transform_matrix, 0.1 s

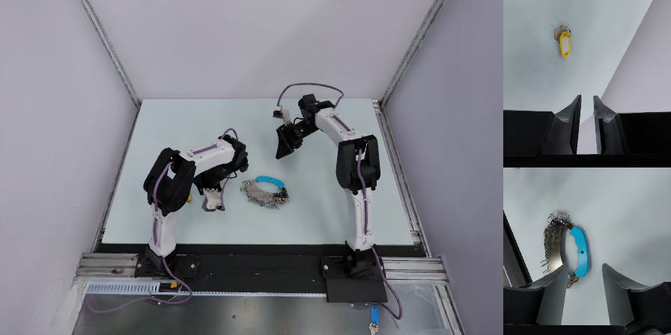R 399 -81 108, -7 74 -67, 74 -41 -53, 44. L 282 232 104, -10 68 -73, -26 69 67, 14. Camera -184 8 967, 52 2 -86, 1 -100 -1
right matrix: 0.665 0.743 -0.069 0.399 0.532 -0.407 0.743 -0.081 0.524 -0.530 -0.666 0.108; gripper: 0.044
left matrix: -0.960 -0.262 -0.100 0.282 -0.259 0.691 0.675 0.232 -0.108 0.674 -0.731 0.104; gripper: 0.014

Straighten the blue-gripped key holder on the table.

right matrix: 0.701 0.704 -0.112 0.393 0.474 -0.342 0.811 -0.072 0.533 -0.622 -0.574 0.124
